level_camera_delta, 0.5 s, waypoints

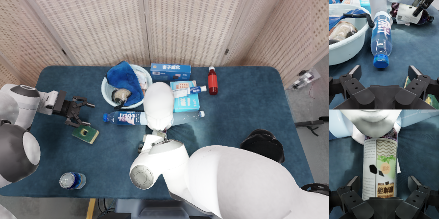R -26 808 163, 10 90 43, 98 -1 -21, 85. L -346 789 315, 81 58 -5, -6 -1 -100, 85. Camera 865, 1 92 40, 100 -1 0

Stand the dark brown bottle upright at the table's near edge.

R493512504498501501499 L499490505501499497501
